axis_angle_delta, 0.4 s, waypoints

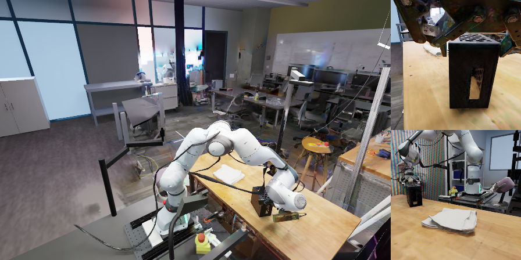R 475 -265 116, 31 66 -69, 91 -42 0, 89. Camera -402 -784 1000, 51 76 -40, 83 -56 0

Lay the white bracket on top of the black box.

position: -0.8 -0.8 6.5; rotation: 0.00 0.61 -0.79 1.9
